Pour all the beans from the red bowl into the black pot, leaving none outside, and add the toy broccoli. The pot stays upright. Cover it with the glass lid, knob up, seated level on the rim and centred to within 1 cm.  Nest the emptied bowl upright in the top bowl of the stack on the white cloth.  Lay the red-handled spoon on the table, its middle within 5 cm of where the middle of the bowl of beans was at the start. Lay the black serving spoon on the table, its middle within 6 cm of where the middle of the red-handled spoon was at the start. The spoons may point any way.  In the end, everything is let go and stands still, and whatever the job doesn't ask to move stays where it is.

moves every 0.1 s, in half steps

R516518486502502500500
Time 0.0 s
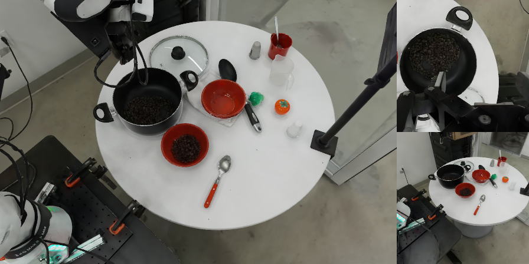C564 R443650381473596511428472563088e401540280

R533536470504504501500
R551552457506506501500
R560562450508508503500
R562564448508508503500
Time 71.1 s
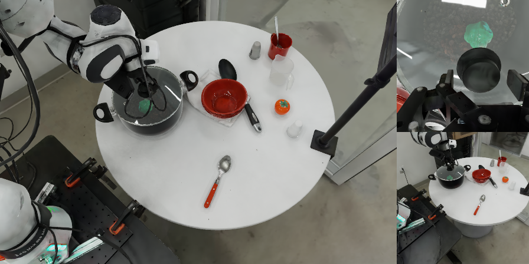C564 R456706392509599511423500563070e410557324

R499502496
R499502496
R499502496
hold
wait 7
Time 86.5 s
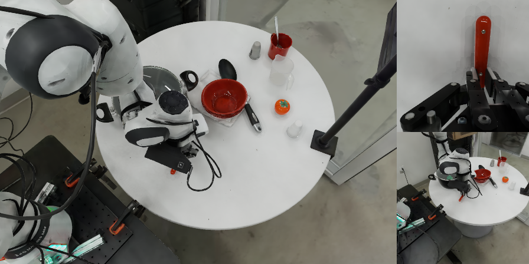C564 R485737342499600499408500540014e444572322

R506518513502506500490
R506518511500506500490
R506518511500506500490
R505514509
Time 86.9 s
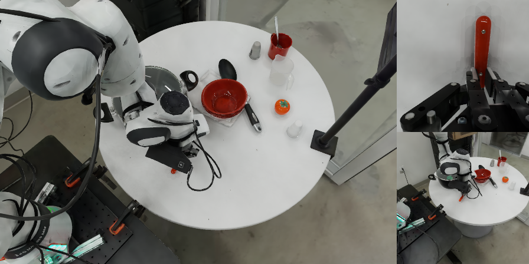C564 R485738343499600500409499542014e445574322

R501510504
hold
hold
R500494500
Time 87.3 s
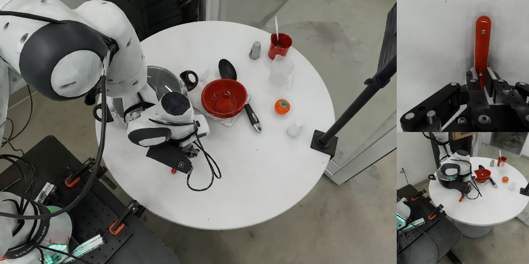C564 R486740344499600500410499543014e446575323

R500494500
R500494500
R498494500
R498494498
R498494498
R498494498
R498494498
R498494498
R498494498
R498496498
R496496497
R497498495
R495498495
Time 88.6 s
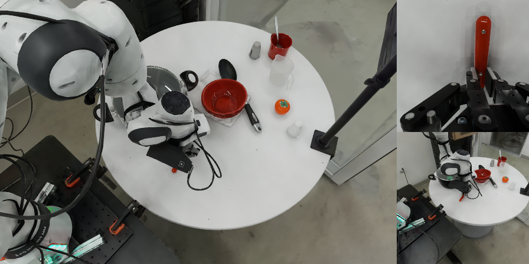C564 R486739344499600500410500543014e446575323

R497500495
R498500498500500500531
R498500500500500500531
R500500500500500500531
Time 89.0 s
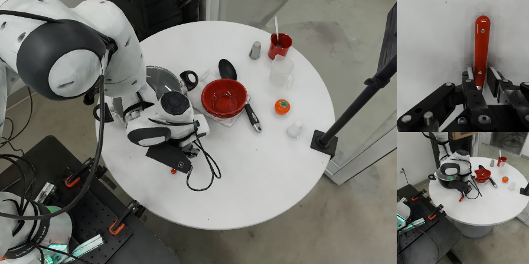C564 R486739343499600500410499543027e446574323

R500500500500500500522
R500500500500500500513
R500502500500500500505
hold
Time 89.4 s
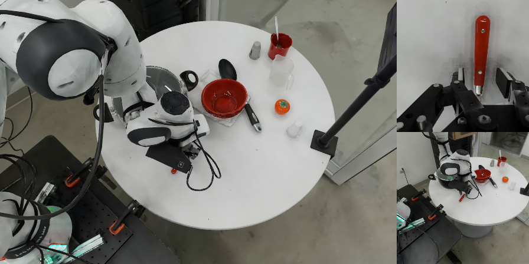C564 R486739343499600500410499543045e445574322

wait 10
R509478505500498500500
R519456509
R542442520500488500500
R558434531500480502500
R567436538500474502500
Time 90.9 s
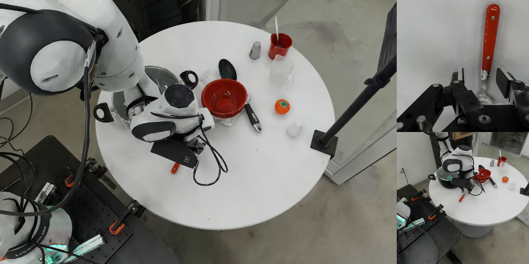C564 R491732346501600500408501539045e443571322

R577446541499472504500
R583456540499468504500
R587466541497466504500
R591470540497466504500
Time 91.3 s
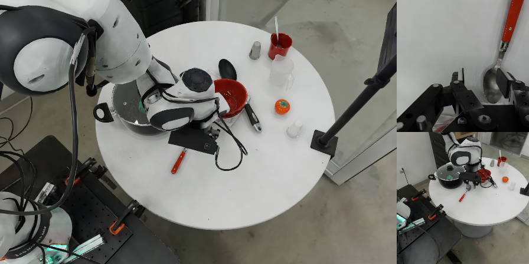C564 R502725352501600501404501526045e442569320

R593474540497466504500
R597478540497466504500
R601484539497466504500
R604488537498466502500
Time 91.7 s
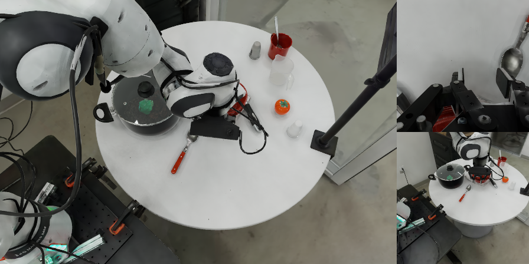C564 R514719359501600501401500512045e444570319

R604492537496466501500
R603492539496466501500
R603492543495466503500
R603492543497464504500
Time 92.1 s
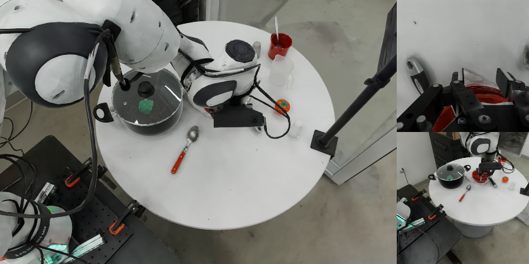C564 R527714364501600501400501498045e448574320

R605496545497464504505
R607500544497466504505
R607502544497466504500
R601522543498466502500
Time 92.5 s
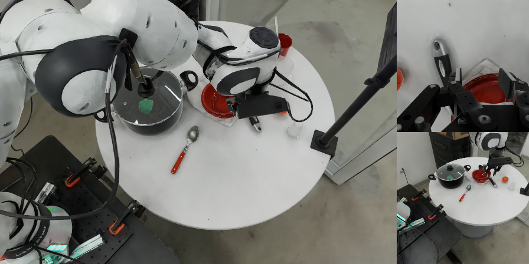C564 R539711370500600501402501483051e453581320

R590540537498470502500
R578552532498472502500
R565554526498476502500
R552546518498482502500
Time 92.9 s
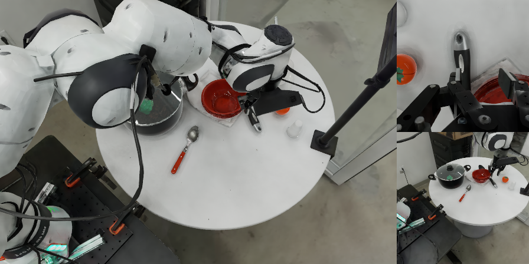C564 R548715375501600500404501472051e458591321

R541542512498486502500
R529536506497490504500
R524534501497490504500
R520534499499492504500
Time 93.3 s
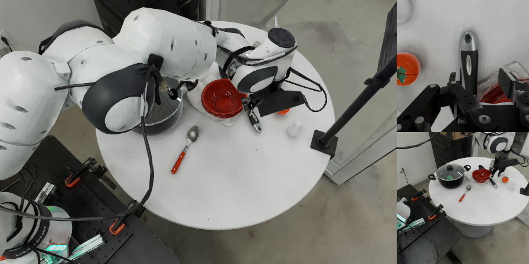C564 R550719376500600500405500469051e460597322

R518532499500492502500
R517532496500494502500
R514532498500494502500
R514526498500494502500
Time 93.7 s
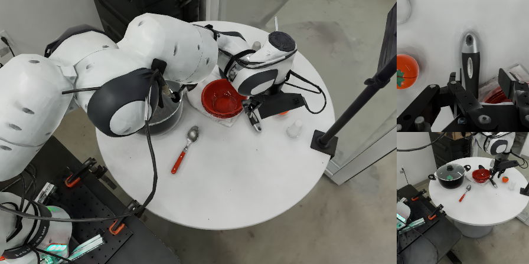C564 R551722376500600500405500468051e461599322

R514520498500494502500
R516516498500494500500
R514512498
R514512498
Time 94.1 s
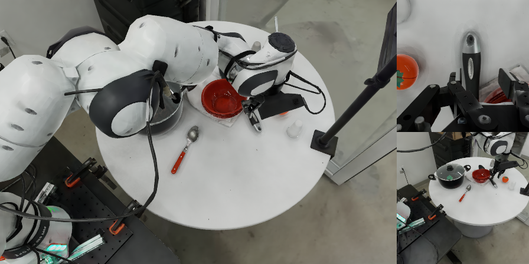C564 R551722376500600500406500467051e462600322

R514512498
R513512496
R508510497
R504506499
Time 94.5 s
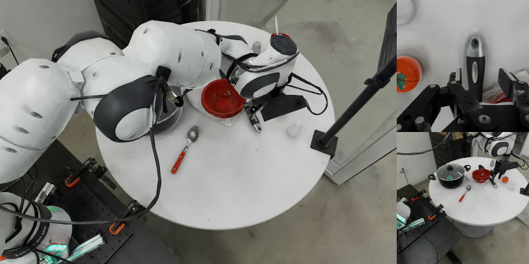C564 R553724376500600500406500465051e463602321

hold
R498498502
R496496501
R496496499
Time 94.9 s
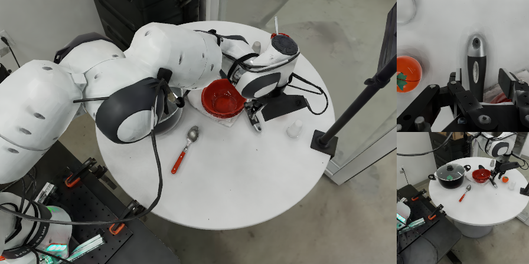C564 R553724376500600500406500465051e463603321

R496498497
R496498497
R496498497
R496498497
R496498497
R496498497
R496498497
R496498497
R496498497
R496498497
R496498497
R498498498
R498496498
R498496498
R498496498
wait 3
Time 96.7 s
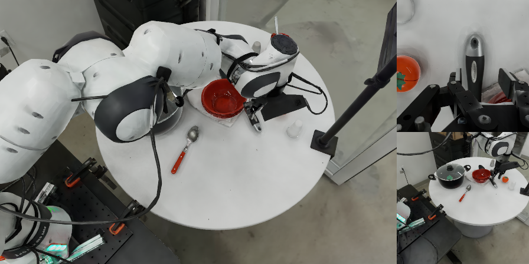C564 R552724376500600500406500465051e463603321

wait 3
R502522498500498500500
R503542496500494500500
R503558496500494500500
R506568499500492500500
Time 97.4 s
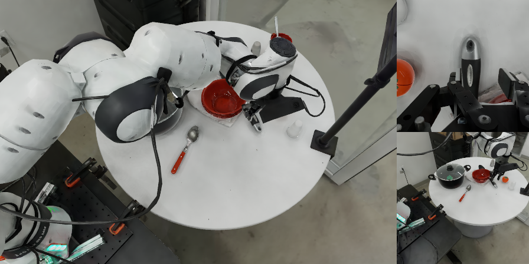C564 R551727374498600499407498464051e463604321

R512568502502492498500
R519556507503494496500
R523548511505494495500
R526540514505496495500
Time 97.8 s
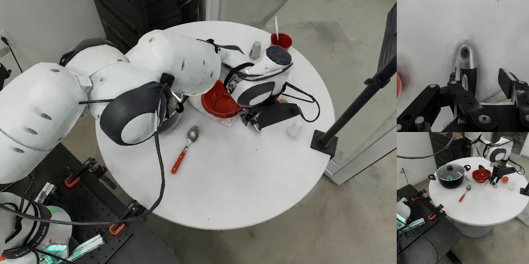C564 R549733373497600497407497463051e464607322

R526536516505496495500
R526536516505496495500
R526538514505496495500
R524538514505496495500
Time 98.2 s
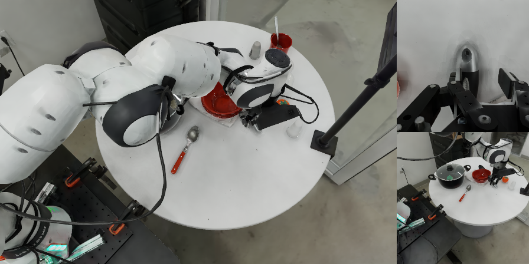C564 R550736373498600497407497463051e464609322

R524534514505496497500
R522532513505496497500
R521530511505496497500
R519528511505496497494
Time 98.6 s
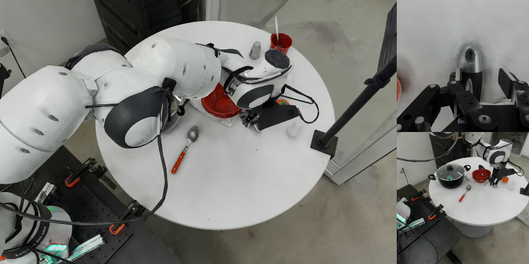C564 R550737374498600498407498463050e464611322

R519526509504496499494
R517526509
R513526508
R513518510
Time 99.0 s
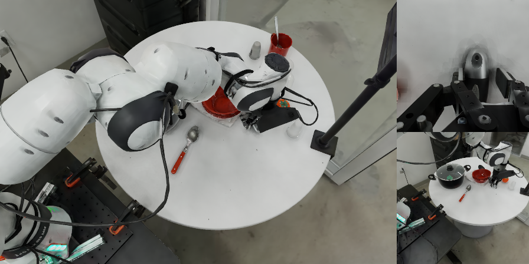C564 R551740373498600498408498462044e465614322

R514502512
R500500500500500500500
hold
R496498497
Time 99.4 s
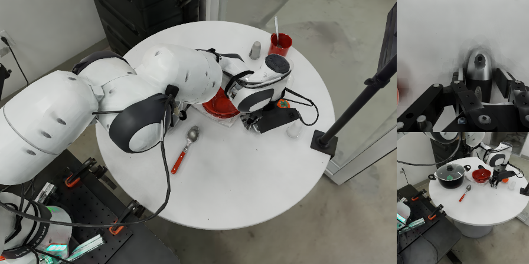C564 R551741374499600498408498461044e465615322

R496498497
R496498497500500500506
R496498497500500500506
R496498497
R498496500
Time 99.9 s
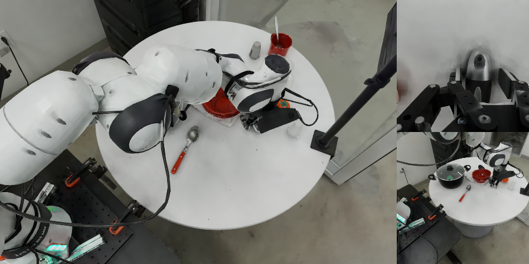C564 R551741374498600498408498461050e465615322

R498496500
R498496500
R498496500
R498496500
R498496500
R498496500
R498496500
R498496500
R498496500
R498496500
R496496499
R496496499
R496496497
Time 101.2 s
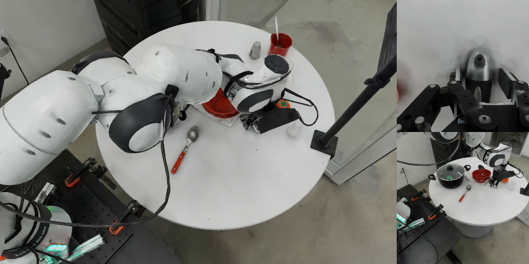C564 R551741374499600498408498461050e465615322

R496496497
R498496500
R498496500
hold
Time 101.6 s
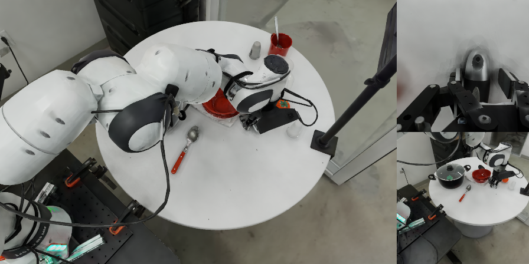C564 R551741373499600498408498461050e465614322

hold
R502496500
R502496500
hold
hold
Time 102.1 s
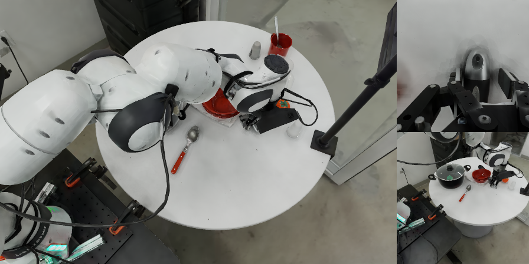C564 R551741373499600498408498461050e465614322

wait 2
R500480500
R500462500
R500436498
R496416497
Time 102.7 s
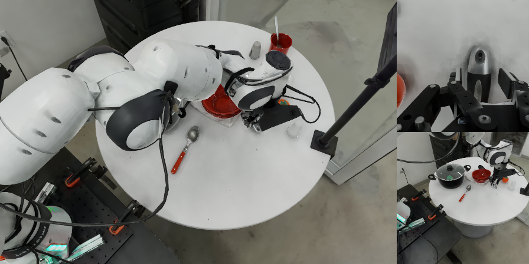C564 R552736374500600499408499461050e464611322

R493414495
R489420492
R487448492
R487474492
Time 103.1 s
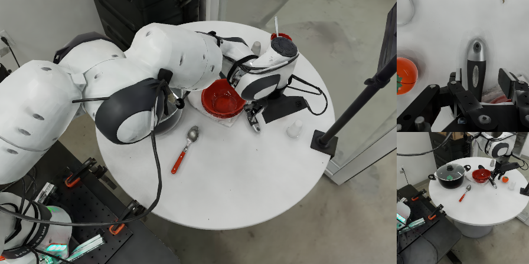C564 R552724374499600499408499461050e463602321

R487494492
R489504494
R492506497
R496504499
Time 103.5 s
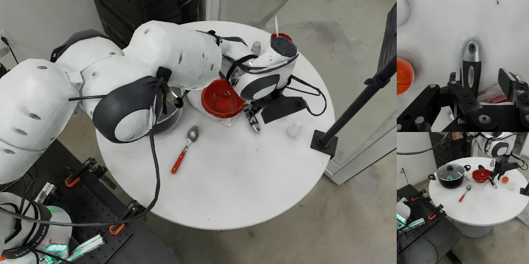C564 R551724373498600499408498462050e463601321

hold
hold
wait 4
R504520501
R505540505500498498500
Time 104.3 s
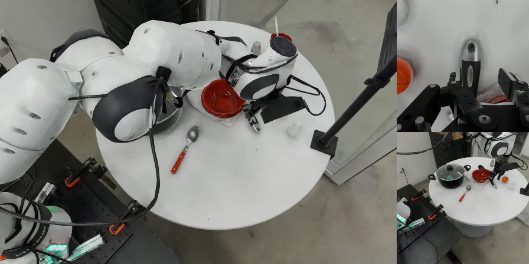C564 R551725373498600498408498461050e463601321

R505556507
R509566509
R514566512505498497500
R522556517505498495500
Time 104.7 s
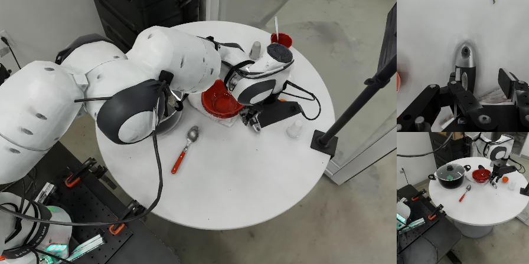C564 R548731372496600497408495460050e463605321

R524548518505498493500
R525540520507500493500
R525538520507500493500
R524536518507500495500
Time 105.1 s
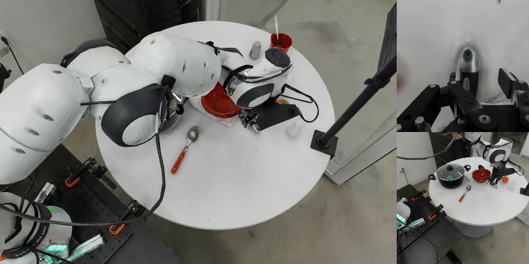C564 R549735372497600497408496460050e464608322

R522536517507500495500
R522538517507500495500
R522534517507500495500
R520532515505500495500
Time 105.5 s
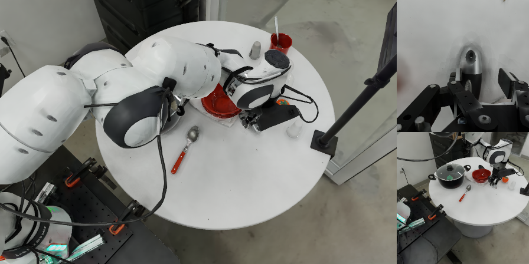C564 R549737373498600497409497460050e464610322

R518530515505500497500
R516528512505502497494
R514526512505502497494
R514522512505502497500
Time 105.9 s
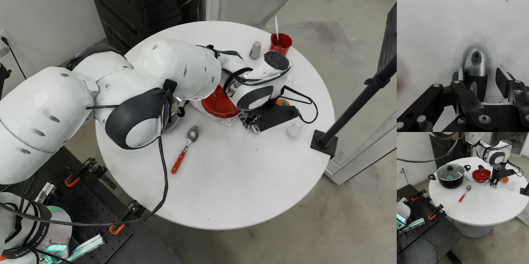C564 R550739373498600497409497459044e464612322

R516518512505502497500
R515510510505502497500
R511502508
R505498505
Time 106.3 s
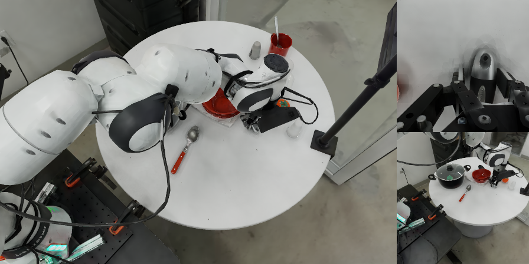C564 R552741374500600498409499460044e465615322

R501496504
R498496502
R496498501
R494498499
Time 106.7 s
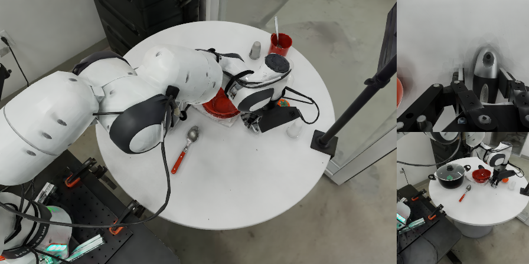C564 R552740375500600499408499460044e465615322

R494498497
R496498497
R496498497
R496498497
R496498497
R496498497
R496498497
R496498497
R496498497500500500460
R496498497500500500460
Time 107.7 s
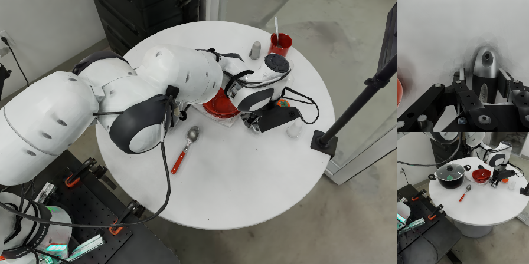C564 R552741375500600499408499460037e465615322

R496498497500500500460
R498496498500500500468
R496498497500500500469
R498498498500500500469
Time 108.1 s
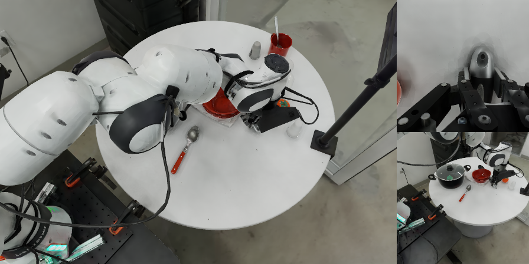C564 R552741375499600499408499460031e465615322

R498498500500500500469
hold
hold
hold
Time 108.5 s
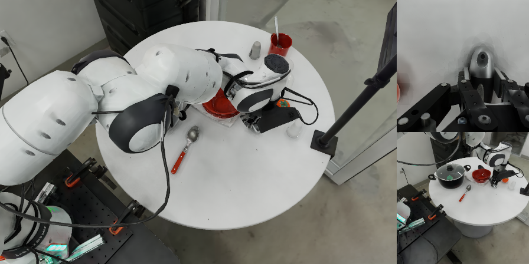C564 R551740374499600499408499460031e465614321

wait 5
R520486503
R540474504
R554448504500504500490
R559428500500506502490
R545396498498518502490
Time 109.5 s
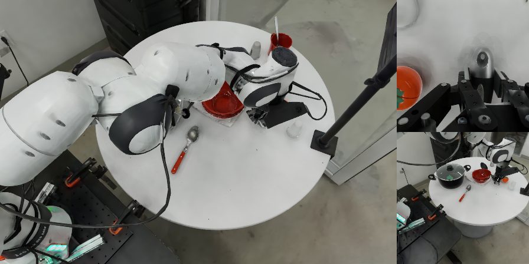C564 R557733376501600500407501462031e465613321

R529370498497526504490
R498354484497534504490
R476346468497536506490
R448382444497534506490
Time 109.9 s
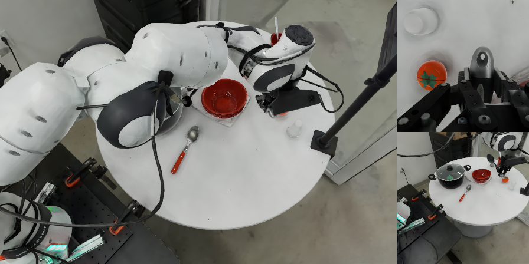C564 R561713375503600501403503477031e464602319

R426418423497530508490
R414450411497528508490
R428474427497520506490
R428486427497520504490
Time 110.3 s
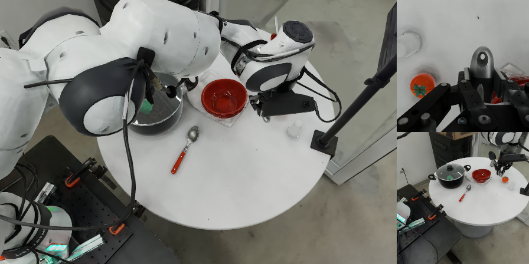C564 R553704365499600499401499489031e459585316

R430492427500520502490
R428496423500522500490
R441494435500518500490
R439492435500520500490
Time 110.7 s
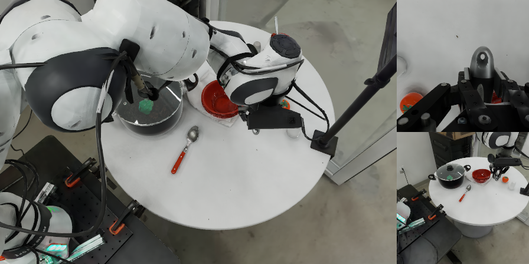C564 R544705355498600499400498499031e454576313

R439490435500522498490
R433492430500522498490
R446492442500518498490
R444490439502518498490
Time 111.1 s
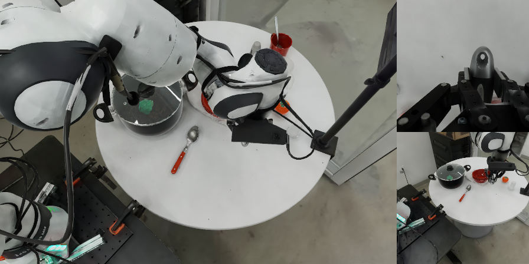C564 R535705345498600499400499509031e450568310

R444490437502520498490
R441490431500522498490
R451488444500518498490
R451488444500520498490
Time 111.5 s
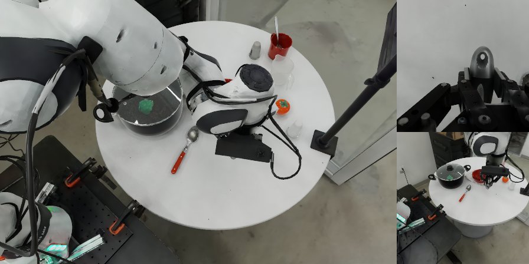C564 R527706335498600499402498518031e446563306

R449488444502520498490
R447490436502522498490
R457488447503518496490
R455488445501518496490
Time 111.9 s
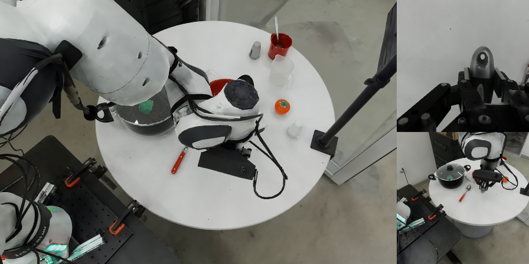C564 R519706326498600499404498528031e442558303

R454486443501520496490
R449488436500522498490
R461488448502518498490
R461488448503518496490
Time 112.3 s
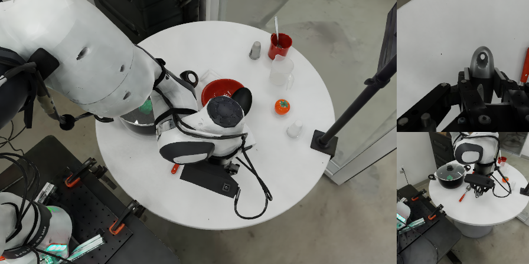C564 R510707316498600498407498537031e439554299

R459490446503520496490
R455494437503522496490
R467494449503518496490
R471508451503518496490
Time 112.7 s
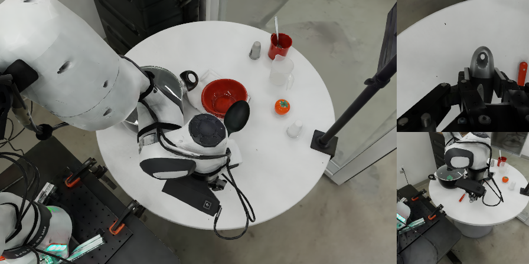C564 R502708307498600499411499546031e436552296

R472520454503520496490
R471534449503522496490
R480556457501520496490
R491574466500516498490
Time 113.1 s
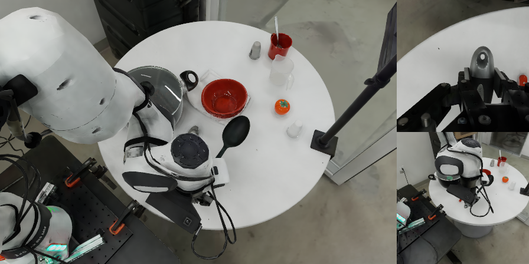C564 R494713300498600499418499557031e438552294

R501584476500512498490
R512596488
R521598495
R528592502
